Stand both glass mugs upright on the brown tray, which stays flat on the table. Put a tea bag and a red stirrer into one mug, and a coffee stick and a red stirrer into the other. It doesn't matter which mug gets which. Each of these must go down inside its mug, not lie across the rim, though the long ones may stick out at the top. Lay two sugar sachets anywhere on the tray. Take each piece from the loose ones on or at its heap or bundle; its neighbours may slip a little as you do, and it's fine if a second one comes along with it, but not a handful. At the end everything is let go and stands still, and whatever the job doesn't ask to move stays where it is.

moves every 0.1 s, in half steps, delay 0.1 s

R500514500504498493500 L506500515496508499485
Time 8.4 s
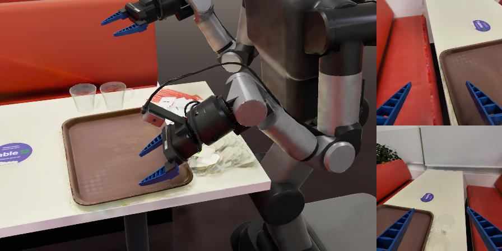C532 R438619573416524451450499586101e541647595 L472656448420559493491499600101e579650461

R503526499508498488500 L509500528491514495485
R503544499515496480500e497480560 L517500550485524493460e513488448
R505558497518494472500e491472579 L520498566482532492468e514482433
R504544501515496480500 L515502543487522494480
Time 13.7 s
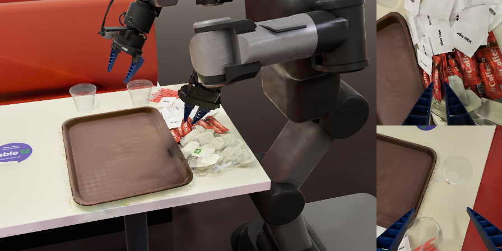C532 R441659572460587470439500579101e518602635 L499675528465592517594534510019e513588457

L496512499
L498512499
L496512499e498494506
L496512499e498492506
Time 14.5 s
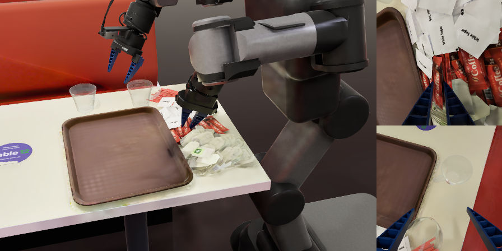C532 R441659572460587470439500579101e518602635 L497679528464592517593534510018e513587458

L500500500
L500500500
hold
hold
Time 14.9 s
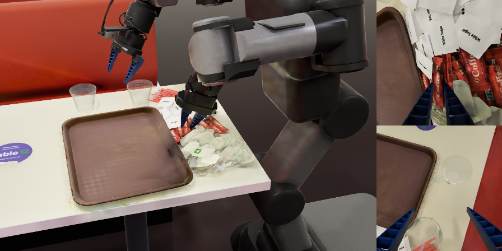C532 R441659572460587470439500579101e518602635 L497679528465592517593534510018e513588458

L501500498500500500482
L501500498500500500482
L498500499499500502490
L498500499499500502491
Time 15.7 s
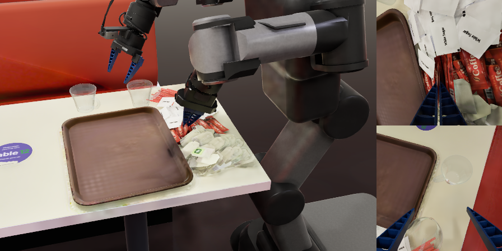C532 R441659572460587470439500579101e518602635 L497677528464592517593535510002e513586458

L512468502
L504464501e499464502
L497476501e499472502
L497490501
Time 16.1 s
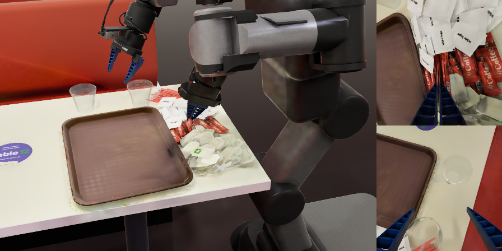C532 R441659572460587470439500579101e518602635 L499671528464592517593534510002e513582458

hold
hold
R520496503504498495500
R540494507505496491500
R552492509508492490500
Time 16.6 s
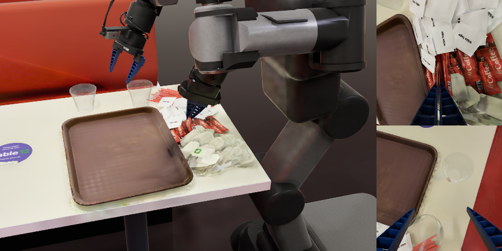C532 R445658573463588470438500578101e518600636 L499671528464592517593534510002e513581458

R553498511509494491500
R546500509509494492500
R538500506506494494500e506462513
R530500506504496495500e504458512
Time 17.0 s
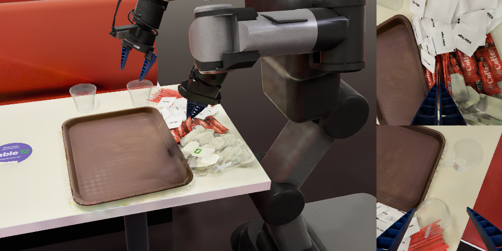C532 R453657574469591473435500576101e520596638 L499671528464592517593534510002e513581458

R525502508506496496500
R522504505506498496500
R518504504
R514502503501498498500
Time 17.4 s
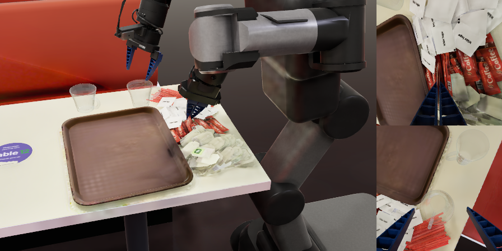C532 R458657575472593476434500575101e520590639 L499671528464592517593534510002e513581458

R514502503503498497500e501476504
R514502503e499474504
R514500503503496499500
R510502501
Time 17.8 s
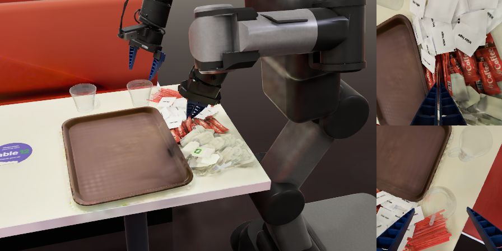C532 R460658576474594477433500574101e520587640 L499671528464592517593534510002e513581458

R504502501
hold
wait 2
R501510498 L495486490507502498499
R497520497 L492470480516502497499
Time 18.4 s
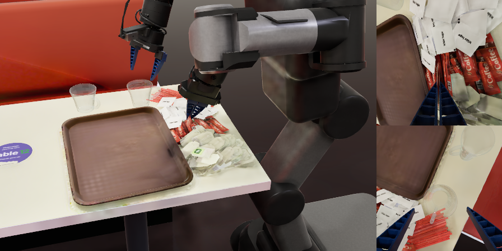C532 R461658576474594477432500574101e520588640 L499670528465592519594534510002e515580454

R492534493 L484460465525500496499
R489540490 L483456456532500494499
R492530491 L485470461522498497499
R492530491 L484476459522498497499
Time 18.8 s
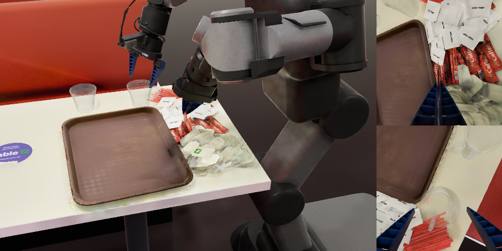C532 R460664575475594477432500574101e519593639 L496662521468588534595529515002e522577438

R487536489 L482472454530502493499
R492528491 L480480453521498494499
R494518494 L478484453523496495499
R493518496 L480482447530500493499e570498443
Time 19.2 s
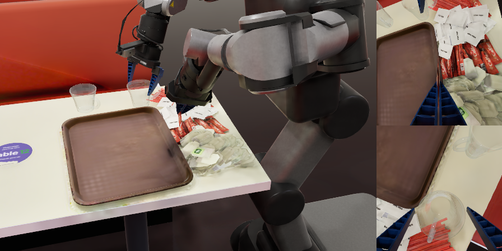C532 R458670573475594477432500574101e518598637 L493656513472581552596522517002e535574422

R495514496 L475488448520496496499
R499504497500500500470 L480492458518496496499
R498500499500500500470 L488492473516500497499
R498500499500500500482 L477492456519494494499
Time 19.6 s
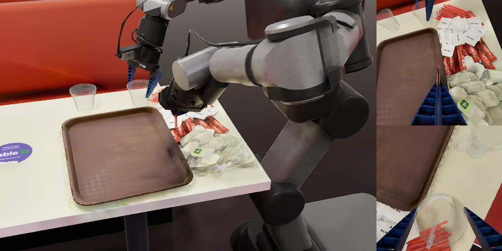C532 R458672573475594477432500574085e518599636 L489654504474574562596517520002e544575415

R498500499500500500487e496488501 L487492470516498497499
R500500500500500500487e496488501 L486498472511496497499
R499498502500500500487 L486494466518500496499
L473490441528498492499
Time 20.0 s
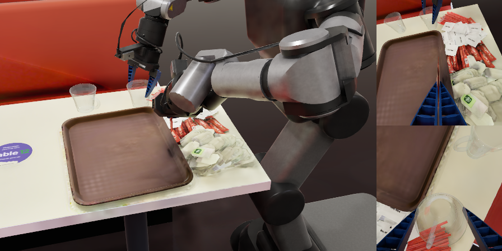C532 R458672573475594477432500574085e518598636 L487652499477566571597513520002e550580412

L476494446523496493499
R500492500 L478496453521498494499
R500486500 L481494456523500495499
R498482499 L477496454523498495499
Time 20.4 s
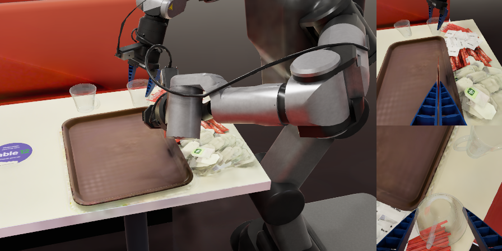C532 R458671573475594477432500574085e518597636 L482649488479554581597505522002e554588410

R498486499 L486500472514498496499
R499480497 L490502480509498497499
R499474497 L493500483509500499499
R497472497 L491502482509500499499
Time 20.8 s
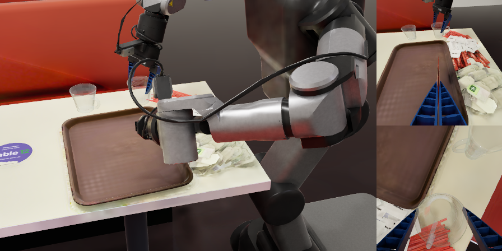C532 R458668573475594477432501574085e517595637 L480649482479547586597501523002e554593411

R498478499 L494500487509500499499e496524505
R499482497 L493502489507500498499
R498484499 L496504494
R499484497
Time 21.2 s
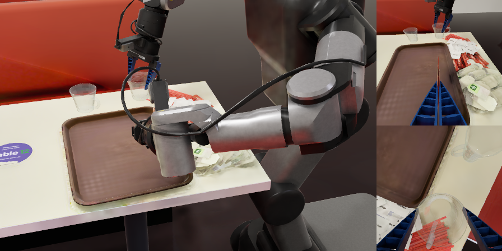C532 R458665573475594477432500574085e517593637 L479649480480544588597500522002e553596412

R499484497e496478501
R499484497e494476500
R498488499
R499494497
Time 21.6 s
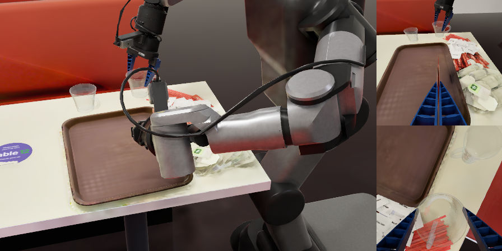C532 R458662573475594477432500574085e517590637 L479649480480544588597499522002e553596412

hold
hold
hold
R505498478500496500490
R510498457500494500490
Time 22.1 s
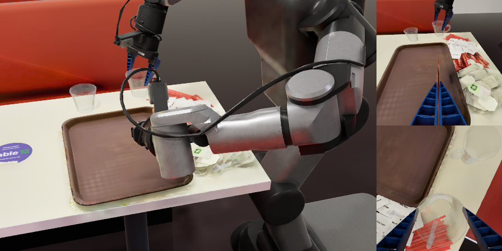C532 R458662572475594477432500573085e516591637 L479649480480544588597499522002e553596412

R511498436500490500490
R511496428500488500490
R511496428499488502490
R513496429499486502490e463506466
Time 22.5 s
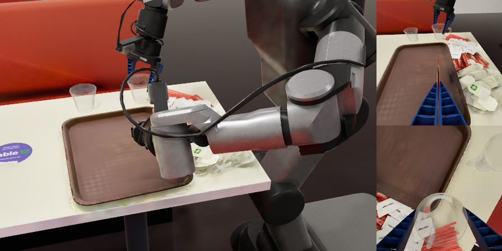C532 R461662559477594476427500569085e509596630 L479649480480544588597499522002e553596412

R515496425497486501490e460500463
R511494428499488502490
R513496430499488502490
R514496427500486500490
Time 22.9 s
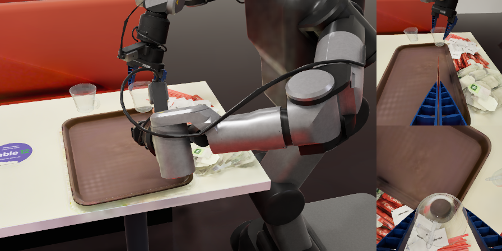C532 R464662545479594473422500562085e502598622 L479649480480544588597499522002e553596412

R513498430500488500490e461492453
R511496430499490502490e461484453
R510496432499488502490
R510496432499488502490
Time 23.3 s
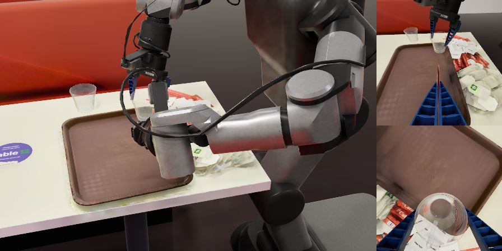C532 R467661531481594471417500556085e495599612 L479649480480544588597499522002e553596412

R510500432500488500490
R513500429500488500490e469482441
R511500436500488500490e470472450
R505512453501490503490
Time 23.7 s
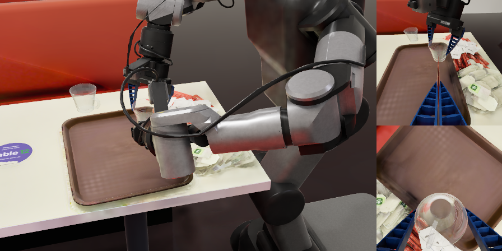C532 R470662517484594470413501549085e490600602 L479649480480544588597499522002e553596412

R504526461499494502490
R505538478
R503544492e498500493
R501538503e496490499
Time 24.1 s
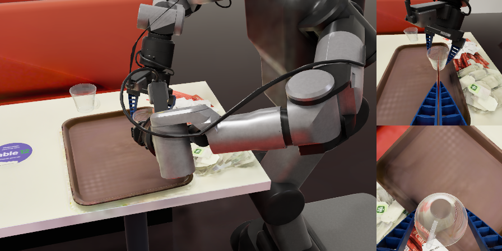C532 R471668512485594469411501546085e488600597 L479649480480544588597499522002e553596412

R496522505
R495508503502500501516
R496502501500500500516
R498500499500500500513
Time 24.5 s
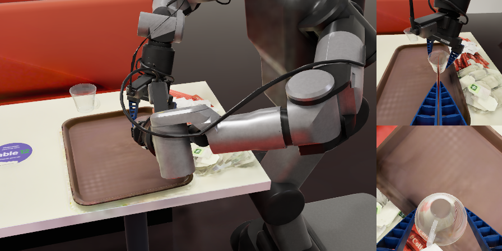C532 R470671512485594470411500546098e488599597 L479649480480544588597499522002e553596412

hold
R500490506e494478504
R503478509e495470509
R503454511
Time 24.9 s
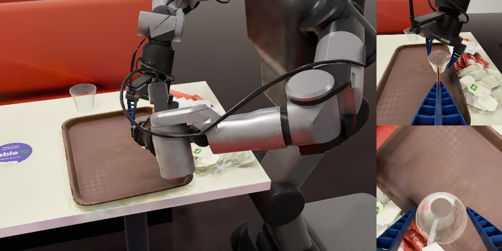C532 R470669513485594470411501546100e488596598 L479649480480544588597499522002e553596412

R506440513
R500442506
R499454502
R500476500
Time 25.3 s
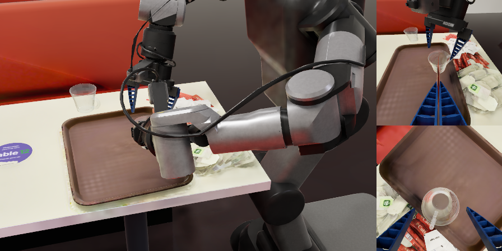C532 R471659515485594470411501546100e487591600 L479649480480544588597499522002e553596412

R498490499e497482501
Re499486502
hold
hold
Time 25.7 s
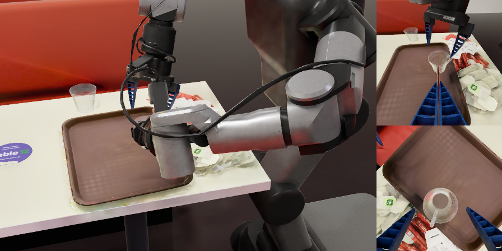C532 R471657515484594470411500546100e487588600 L479649480480544588597499522002e553596412

hold
R481498519500508500500 L497500522
R465496537500518500500 L492502544
R450494549500524500500 L491502560
R448494550500524500500 L489500559
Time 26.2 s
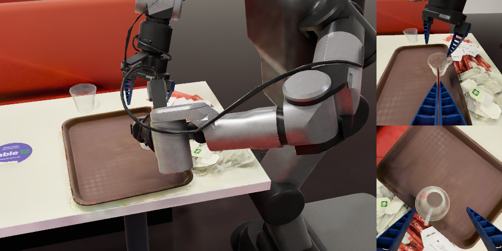C532 R467657519482594471415500553100e488587603 L477649485480544588597499523002e551597413

R444494553500524500500 L489500559
R463496534500516500500 L493500540
R463498536500518500500 L494500542
R454498544500522500500e508482520 L489502551
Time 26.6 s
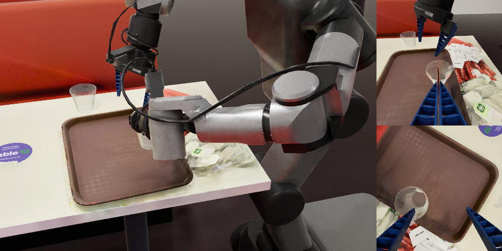C532 R457656529478594474424500565100e490585608 L475650496480544588597499523002e547598415

R444498553500526500500e510480520 L490500562
R463498536500516500500 L493500540e485514514
R463498536500516500500 L493500540e487516515
R454500544500520500500 L490500549
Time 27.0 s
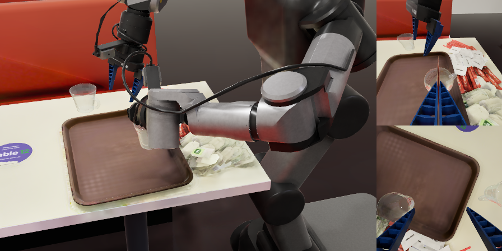C532 R449655536475594477433500575100e491583611 L473650505480544588597499523002e543600418

R444500553500526500500 L491500560
R463502536500518500500 L493500540
R463502536500518500500 L496510524
R454504544500522500500 L496518518
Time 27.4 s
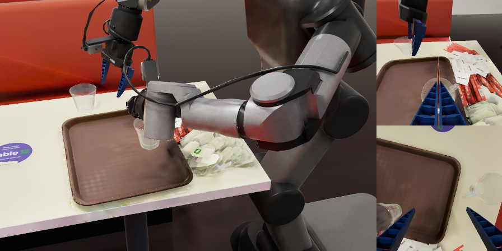C532 R440655545472594481445500583100e492582613 L472651514480543588597499522002e540602422

R446504554500526500500 L496524520
R465504537500516500500 L497518514
R463504536500516500500 L500522506
R454506542500520500500 L500530500
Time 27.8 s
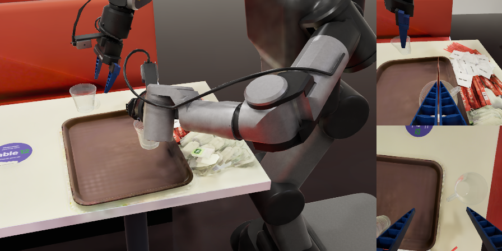C532 R431656553469594485457500590100e492582613 L471655517480543588598499522002e538604424

R447508552500524500500 L500538500
R466506533500516500500 L500526500
R465508535500516500500 L502530501
R454510542500520500500 L500538500
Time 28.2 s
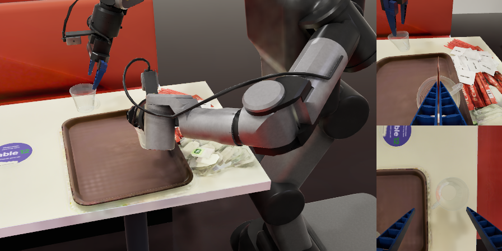C532 R423657562467594490470500595100e492583612 L471660517480544588597500522002e538608426

R463508536500516500500 L502532501
R486504510500506500500 L500524500e508524509
L500526500e507526511
L500516500500498500519
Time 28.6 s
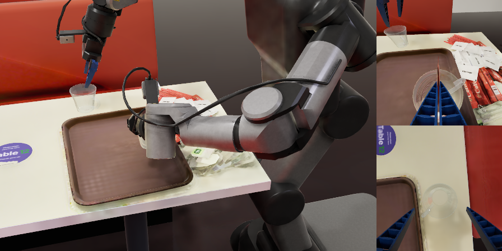C532 R417658567467594492478500598100e491584611 L471667517480544588598500522002e539612428

L501504498500500500519
L501500498500500500514
hold
L501494492
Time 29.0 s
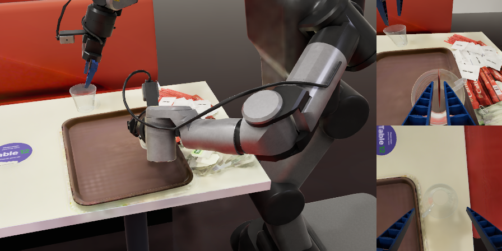C532 R417658566467594492478500598100e491584611 L471667517480543588597500522019e539613428

L503486486
L504470474
L506454470
L504450470
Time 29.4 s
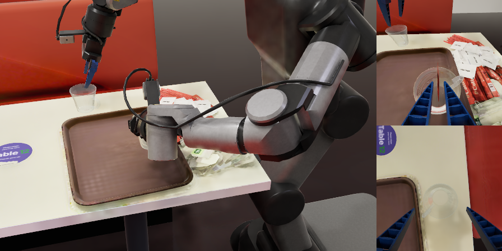C532 R417658566467594492478500598100e491584611 L472664514480544588597499523019e540611426

L504456476
L503464480
L501470484
L500474487
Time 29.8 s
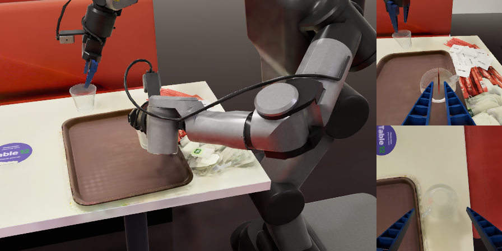C532 R417658566467594492478500598100e491584611 L473656509480544588597499523019e543606421

L501478492
L501482492
L500484494
L500484494
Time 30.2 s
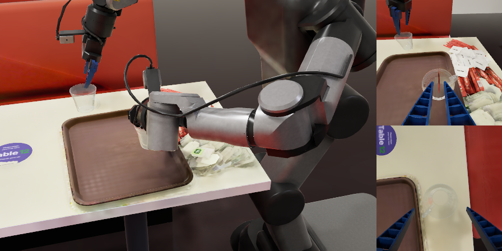C532 R417658566467594492478500598100e491584611 L473653507480544588597499523019e544604420

L500484494
L500484494
L499488496
L501492498
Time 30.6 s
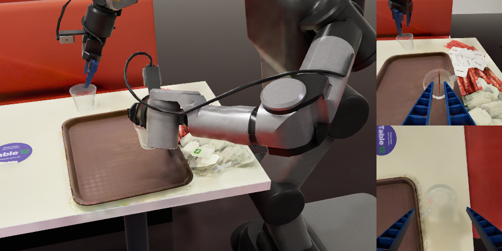C532 R417658566467594492478500598100e491584611 L473651506480544588597499523019e544603419

L501494498
L498494499
L498496499
L498496499
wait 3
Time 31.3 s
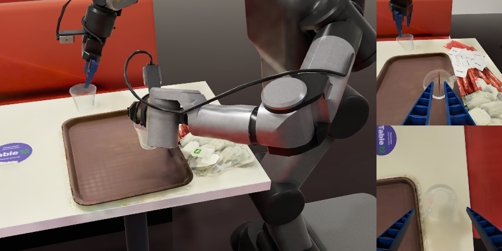C532 R417658566467594492478500598100e491584610 L473651506480544588597499523019e544602418

hold
R496508501 L508502496492496493508
R494518500 L516504495485492487508
R490534499 L528506492480490483518
R488548498 L533510490476486477514
R488552498 L535512489472486476517
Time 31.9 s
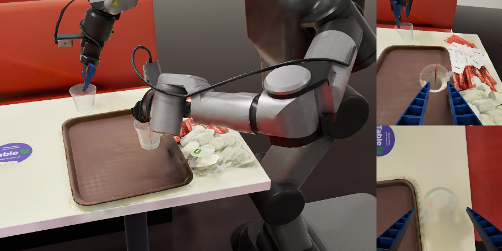C532 R415664566466594492478500598100e490587608 L478652504479557579594489533039e544593416

R487552500 L535512489472486478510
R491540501 L535514489473486478506
R496530501 L535516489473486478500
R498516499501500498471 L535518489474486477500
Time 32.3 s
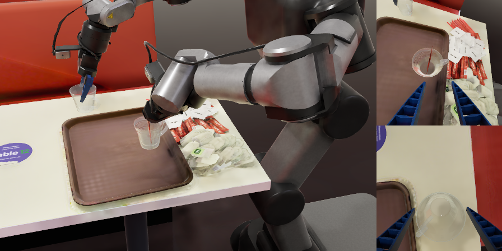C532 R412671565466594492478500598100e489591605 L484655502482575564586480547048e541580417

R500506500501500498471 L535518489472488476500e479472518
R502502501500500500483 L535520491472488476500e474480521
R502500501500500500487 L535520495474488477500
R502490501500500500487 L537524491474486477500
